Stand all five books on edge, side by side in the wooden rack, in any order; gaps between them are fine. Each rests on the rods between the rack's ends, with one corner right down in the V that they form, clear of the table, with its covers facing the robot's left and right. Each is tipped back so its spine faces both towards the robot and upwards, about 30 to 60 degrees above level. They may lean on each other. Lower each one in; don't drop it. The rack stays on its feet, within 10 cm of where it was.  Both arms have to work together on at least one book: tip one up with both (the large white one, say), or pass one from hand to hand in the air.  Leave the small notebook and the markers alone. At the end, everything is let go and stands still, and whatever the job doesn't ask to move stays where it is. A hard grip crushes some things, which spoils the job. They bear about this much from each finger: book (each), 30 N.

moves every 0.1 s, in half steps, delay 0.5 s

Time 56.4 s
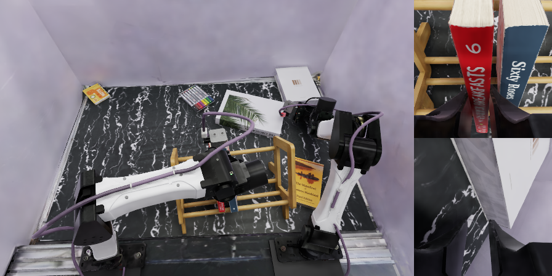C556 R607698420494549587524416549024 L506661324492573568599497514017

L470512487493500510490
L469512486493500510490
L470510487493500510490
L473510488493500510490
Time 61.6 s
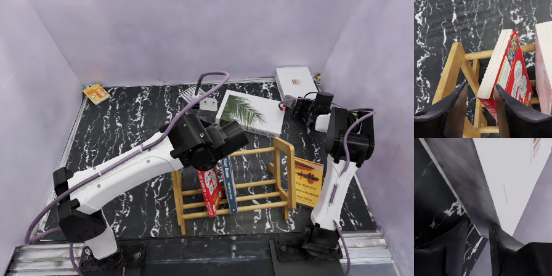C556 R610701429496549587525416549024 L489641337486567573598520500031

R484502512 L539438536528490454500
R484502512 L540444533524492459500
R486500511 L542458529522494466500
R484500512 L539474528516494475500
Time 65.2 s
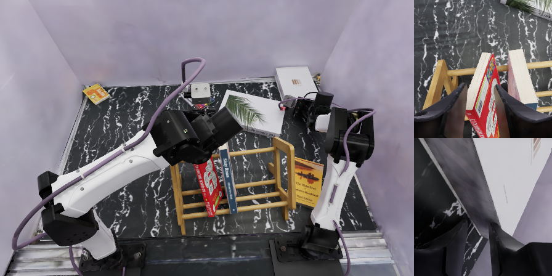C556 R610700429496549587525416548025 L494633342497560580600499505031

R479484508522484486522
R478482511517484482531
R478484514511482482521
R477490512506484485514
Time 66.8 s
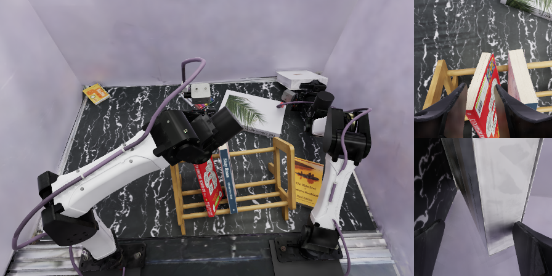C556 R609681438496511599508401511067 L494633342497560580600499505031

R498460481498498487521
R500464480497498490512
R502470479497500492500
R502492483482500493500
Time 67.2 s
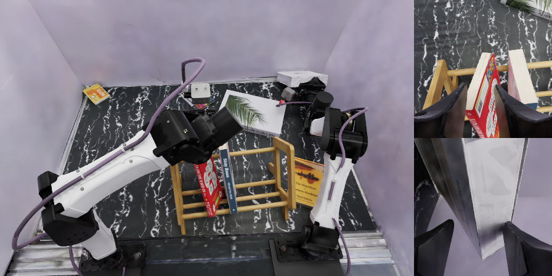C556 R608678440495503600506400503056 L494633342497560580600499505031

R503516488467500492500
R502534499452500493500
R501536512446500491500
R502534519451500492500
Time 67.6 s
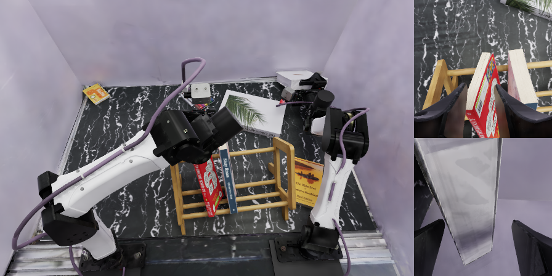C556 R608674440493502600502400502076 L494633342497560580600499505031

R499540516456500491500
R498556507458500494500
R498572504458502494500
R500570500466502495491
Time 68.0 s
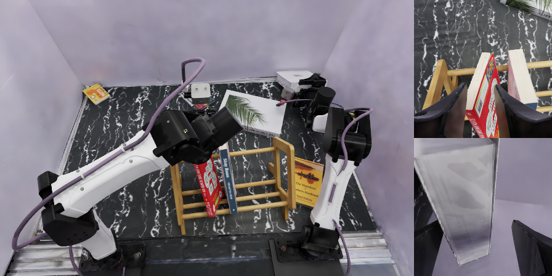C556 R608678440493518598501402518076 L494633342497560580600499505031

R501566492472502496491
R501554484479500496482
R502536486485500496482
R503524490489500496482
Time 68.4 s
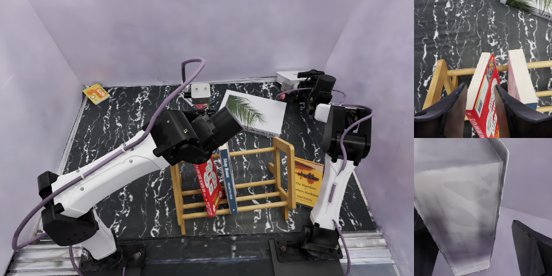C556 R608678445493532595498405532076 L494633342497560580600499505031

R504520492492500496482
R504516492495500496482
R504512495496500498482
R504510495498500497482
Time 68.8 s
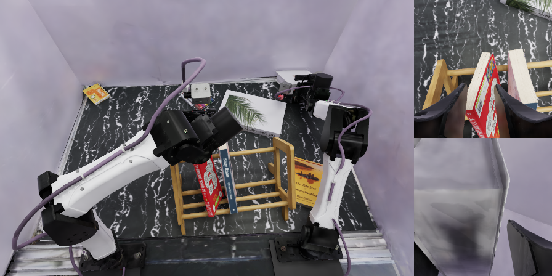C556 R607684445493540592499408540056 L494633342497560580600499505031

R502510496498500497491
R502510496498500497491
R502494483496500498491
R503478468
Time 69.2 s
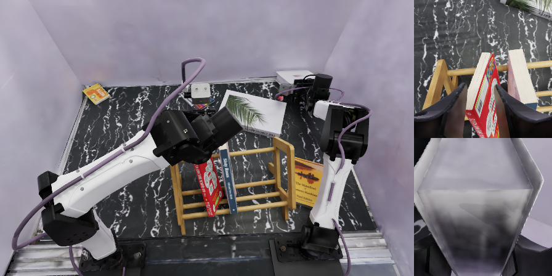C556 R607685445494542591498409542042 L494633342497560580600499505031

R496452441
R487424417
R487424432
R492440459
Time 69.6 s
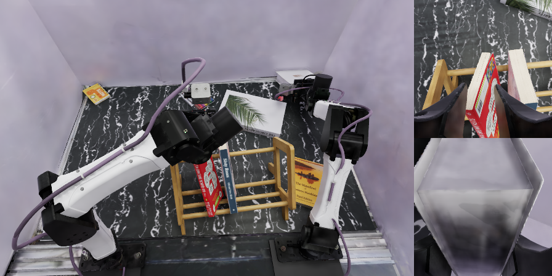C556 R607685445494542591497409542042 L494633342497560580600499505031

R499460486
R501480492
R501480492
R500472497507502502490
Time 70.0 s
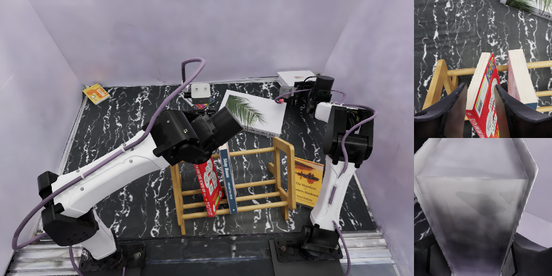C556 R606680436494545589495411545041 L494633342497560580600499505031

R500466500508500501490
R501472504508500501490
R501484504507500502490
R501498504
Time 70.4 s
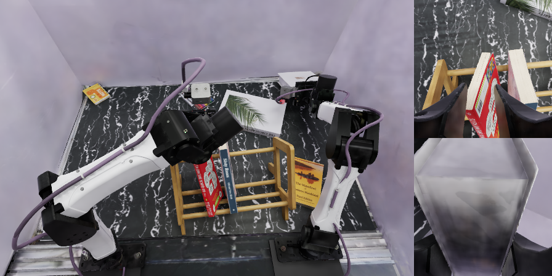C556 R605680434494547588495412547041 L494633342497560580600499505031

hold
R500504503
R500506500
R500508500
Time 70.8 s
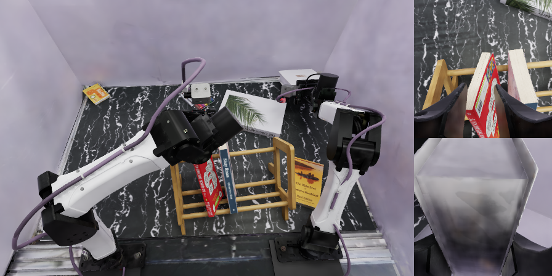C556 R605675434494544589495410544041 L494633342497560580600499505031

R500510500
R500508500
R500508500
R500508500
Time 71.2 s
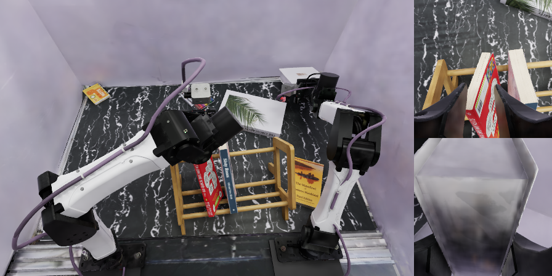C556 R605674434494542590496409542041 L494633342497560580600499505031

R500508500
R482486496496506515490 L481506492498496501491
R463466490494512529490 L462512483498490501491
R442450486492516543490 L446518475497486502482
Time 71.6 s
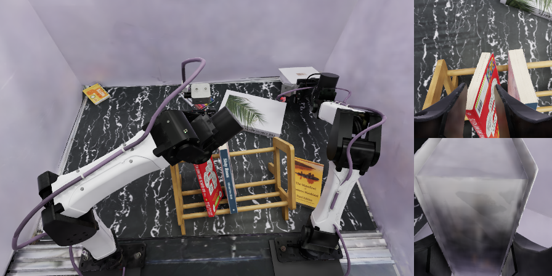C556 R605674434493542590496409542041 L494633342497560580600499505031

R430428483494518549490 L433518471498482501484
R418410481497520552490 L444522469500484500486
R420404483498522554490 L456532468501486502491
R424412479495522554490 L473544470504490502495
R426422478491524554490 L486552471504492502500
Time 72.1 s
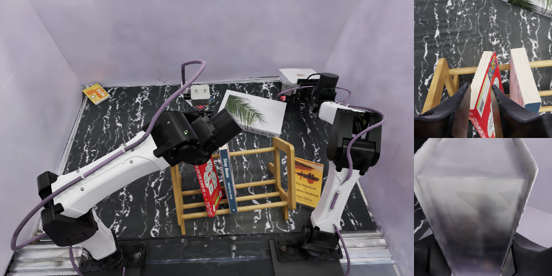C556 R604676433493545589507411545041 L492635341494561579600501506020

R425432474489522556490 L501540482507494500500
R421434472488522554490 L517522492509494496500
R419436469488522554490 L534502505511494492500
R418434467488522554490 L541500512509492496500
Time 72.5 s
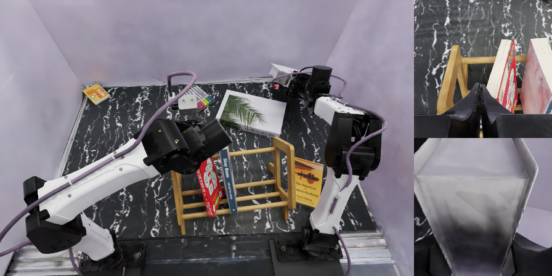C556 R591666431488544589532417546041 L486640336491563577599501511000

R416434465486522555490 L549500516509494498500
R417434463486522555490 L558494517509494498500
R416436461485520554490 L551490514509494498500
R414438459482520553490 L547486512509494498500
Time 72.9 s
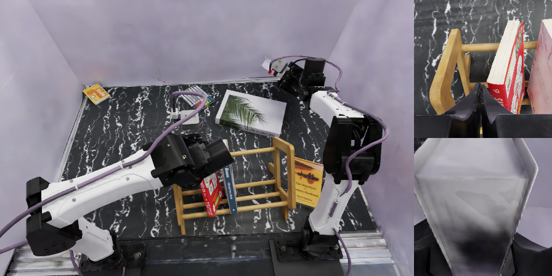C556 R580661427484547587555431547041 L487646332490564576599502511000

R413440458482520553490 L518480507508494501500
R413442458481520552490 L493474500507496502500
R419444456482520549490 L470460497506496505500
R427446460482518543490 L463450498507496502500
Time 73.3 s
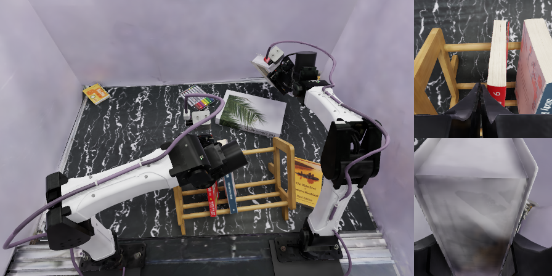C556 R567656423479548585574451546041 L496647333491564577599501512000

R441448464485516536490 L460442497508496501500
R461454474491512524490 L464450499507496500500
R468456477493510520490 L464450499508496501500
R472458479495510516490 L468452501508496501500
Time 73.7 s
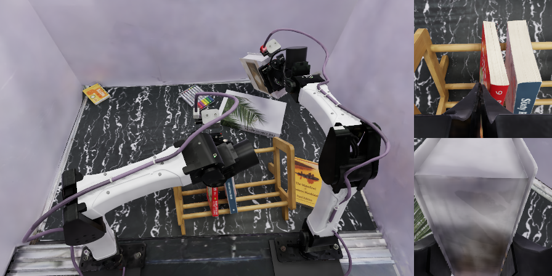C556 R554653418473551582587476544041 L499647333490564576599501512000

R470454480496508515490 L470456500508496501500
R471452482500506513490 L470458503508496501500
R474450482500506510490 L470458503507496500500
R476452485500506510490 L471458504507496500500
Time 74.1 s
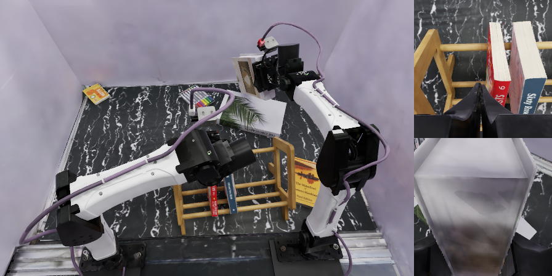C556 R547651415470553579591493540041 L496642332490564576599501512000

R476450485502506509490 L472458503507496500500
R476452485502504509490 L471460502507496500500
R482456486502504506490 L472466503508496501500
R487458490 L475470504508496501500
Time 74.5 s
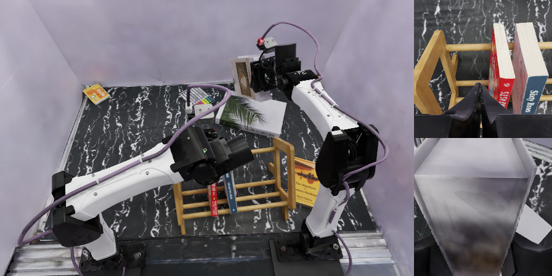C556 R544651413468555578593501537041 L494640332490564576599502512000

R491456492506502501490 L478472504507496500500
R492456493507502500490 L479472506507496500500
R492456493507502500490 L480472507507496500500
R494456492507502500490 L482474506507496500500
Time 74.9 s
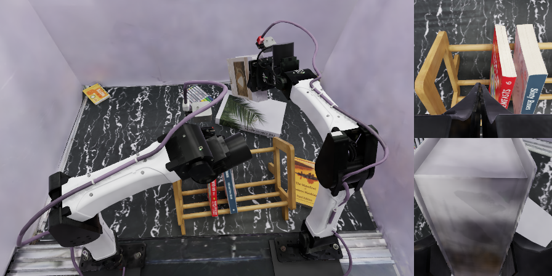C556 R541650412467555577593507535041 L493638331490564576599501512000

R495460494507500500490 L483478508507498500500
R499470496506500498490 L485484506506498501500
R502488499 L491492504
R503506500 L497500502
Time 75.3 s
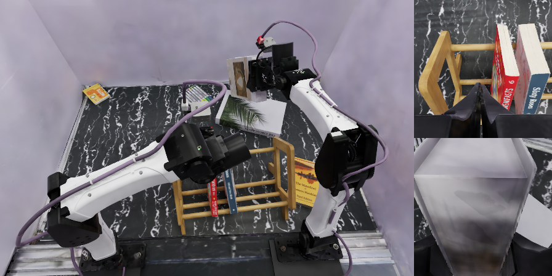C556 R541650412467555577594508535041 L493637331490564576599502512000

R501516502 L501506502
R501514502 L504506502
R500512503 L506506501
R500512503 L506506501
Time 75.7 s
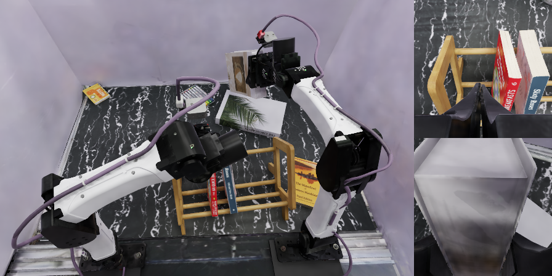C556 R540643411467551579593507535041 L490633332489561578599500513000

R500512503 L506506501
R500510503 L506506501
R500512503 L506506501
R500510503 L506506501
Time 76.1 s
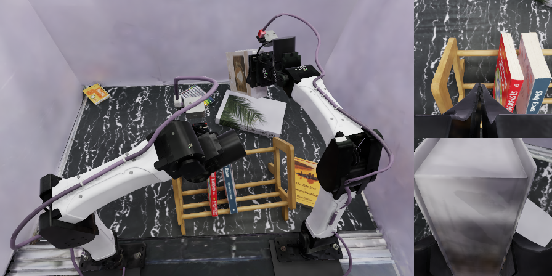C556 R540643411467552579594506535041 L490633332489561579599501514000

R500510503 L504506499
R500510503 L503504500
R500510503
R500510503
R500506503
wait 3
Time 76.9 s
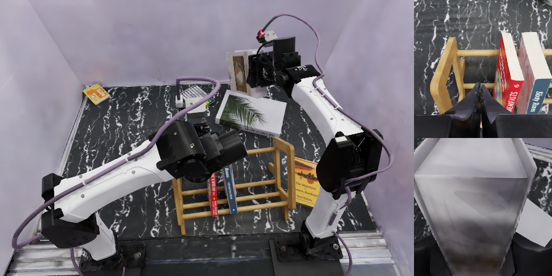C556 R540643411467552579594506535041 L490634332488561578599501514000

hold
R486498491493504508490 L484500505496510495514
R473496480486506518490 L464498512492518493508
R458494471479510526490 L450500517491530492515
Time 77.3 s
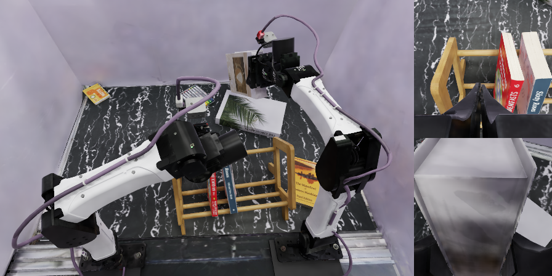C556 R540644411467553578594506535041 L490634332489561579599501513000

R449492466474512529490 L450488517492538486506
R446486465472514533490 L463490518496548485515
R445486464471514534490 L478500521500554487509
R447490462468516534490 L490508527507558490515
R446494461468516534490 L497506530516562491509
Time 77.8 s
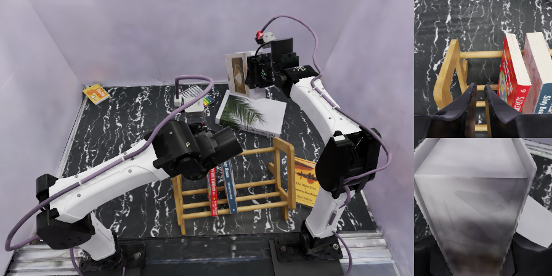C556 R537645409466555577594510534041 L485636335490563577599503510009

R440494460467514532490 L502500533524562492514
R439494458465514534490 L505492536531564492508
R437490460465514534490 L506486538536562495512
R437490460465514534490 L506484538540560497507
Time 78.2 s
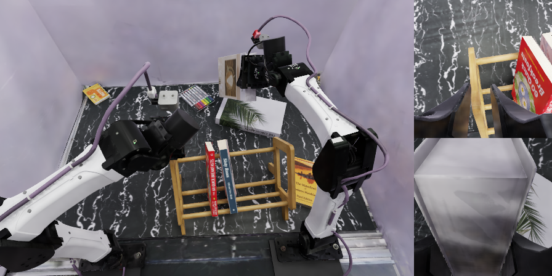C556 R530644405463558573593526527041 L474636338506564576600498494025

R436492458465514534490 L509482536546556501511
R435492456465514534490 L508480534548556501507
R435492456464514532490 L506478531552552503511
R433490458464514532490 L503476530554550505507
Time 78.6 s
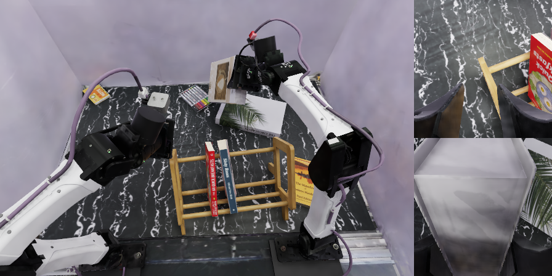C556 R521644401459562568590540517041 L468639343522558578596500473040

R433488458464514532490 L504474525556548508511
R433490458461514532490 L504472522557548510507
R434492455460514530490 L502474519558546514511
R432490456460514530490 L499476516559544516507
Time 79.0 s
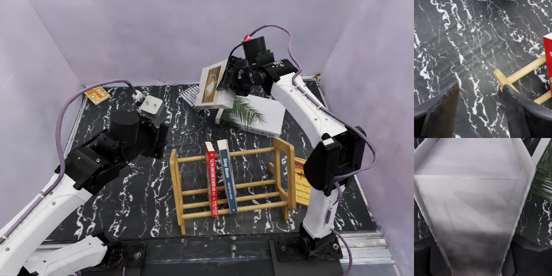C556 R512644396455565562585553506041 L463642349534547581590509457052

R431494455459514528490 L498478511559544518512
R431492452459514528490 L499480508559542518508
R430492453459514526490 L498480504558542521509
R431494452459514526490 L497484500560540523505
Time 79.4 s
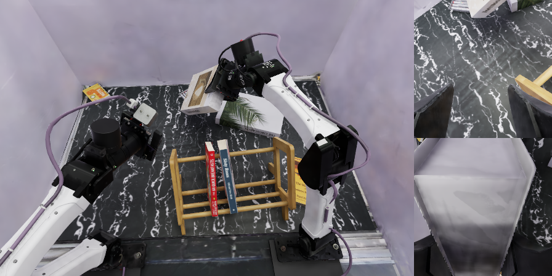C556 R501643392450567555577563494041 L457644353543534583581525448064

R432492453459514526490 L500488497558540524500
R440496457461514522490 L504492495552538523500
R451494464466512518490 L511488494546536521500
R460492470471510514490 L524484502535530514500
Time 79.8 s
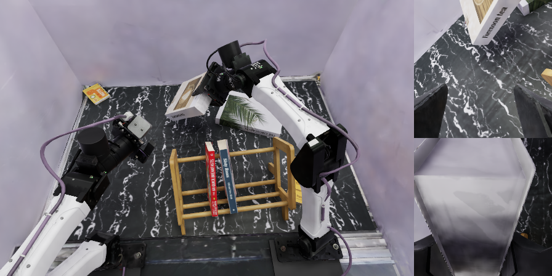C556 R491644387445569548569569479041 L452646356550522584571544446076

R470492473475508514490 L535486506525524506500
R476492475478506511490 L540488510517520502500
R480494477480506510490 L538492507513516500500
R482494479482504509490 L536492505510514500500
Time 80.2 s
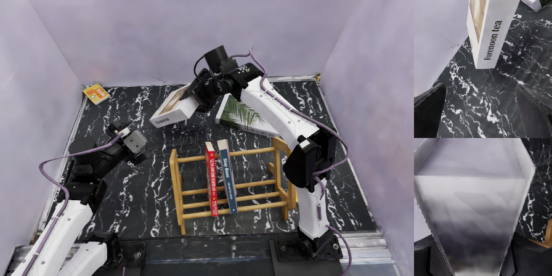C556 R481644382441570541561571466041 L447649357556513582560562449079

R480496480483504508490 L532492506509512498500
R480494480483502508490 L528492507507510500500
R482492479485502506490 L524490509507508500500
R487490482488502507490 L521486504509508498500
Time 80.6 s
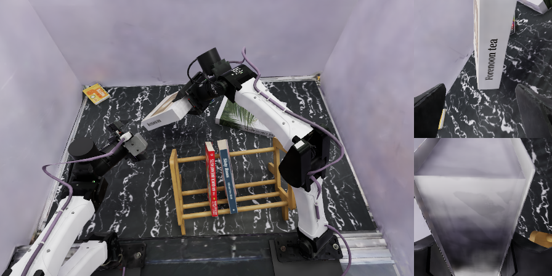C556 R477644379440570538557571459041 L449649360560509579555567451079

R494490485489502506490 L518480501510506497500
R498492487491500504490 L516476498510506497500
R499492488491500504490 L516478498509508498500
R499492488492500503490 L516482495509508498500
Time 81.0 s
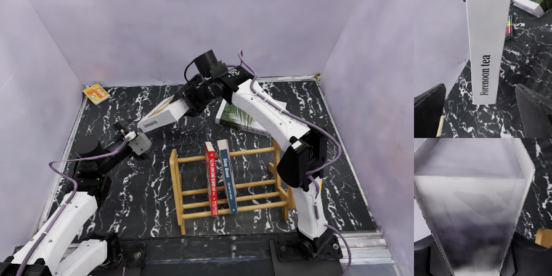C556 R474645378439570536555571455041 L451650362562510578554567449079

R499492488492500503490 L516482495508508497500
R500492490494500502490 L516484495506508498500
R501492492 L514488495504506499500
R501494494 L509494496502506499500
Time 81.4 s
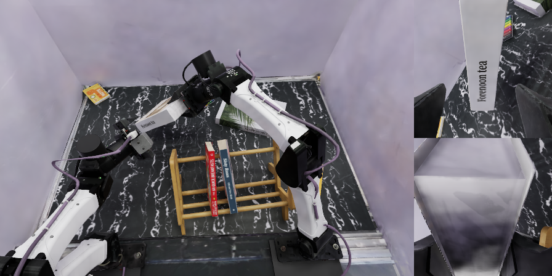C556 R473645378438570535554571454041 L451650363561509578554568450079

R500496497 L506496495
L503498498
hold
hold
